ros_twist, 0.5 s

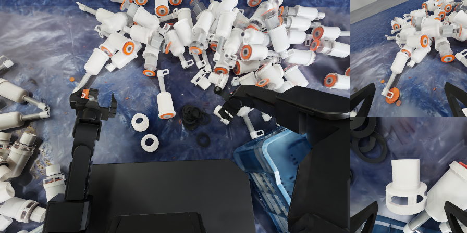R 419 -315 99, -1 -3 -100, 76 -65 1, 93. L 435 224 286, 92 0 -39, -12 -95 -29, 99. Camera 162 -11 955, 26 -6 -96, -4 -100 5

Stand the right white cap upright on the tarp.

right_twist: {linear: {x: 0.002, y: 0.000, z: -0.028}, angular: {x: 0.00, y: 0.00, z: 0.00}}
right_gripper: {position: 0.094}
left_twist: {linear: {x: 0.000, y: 0.000, z: 0.000}, angular: {x: 0.00, y: 0.00, z: 0.00}}
left_gripper: {position: 0.099}
